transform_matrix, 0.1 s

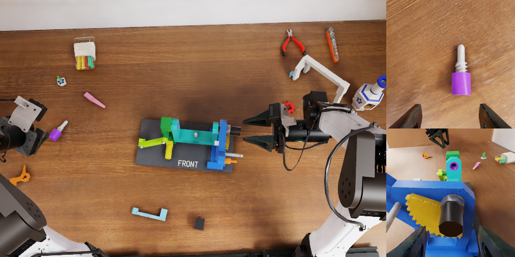R 322 -124 133, 11 98 -17, 99 -11 -4, 45. L 361 437 82, 45 -18 -87, -49 -87 -8, 49. Camera 33 35 906, 36 -2 -93, -4 -100 1
right matrix: 0.054 0.993 0.107 0.322 0.161 -0.115 0.980 -0.124 0.985 -0.036 -0.166 0.133; gripper: 0.045
left matrix: 0.744 -0.489 0.455 0.361 -0.462 -0.869 -0.178 0.437 0.482 -0.077 -0.873 0.082; gripper: 0.049

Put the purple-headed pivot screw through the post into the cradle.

right matrix: 0.054 0.993 0.107 0.323 0.161 -0.115 0.980 -0.124 0.985 -0.036 -0.166 0.133; gripper: 0.046
left matrix: 0.749 -0.500 0.435 0.354 -0.445 -0.866 -0.228 0.430 0.490 -0.022 -0.871 0.055; gripper: 0.050
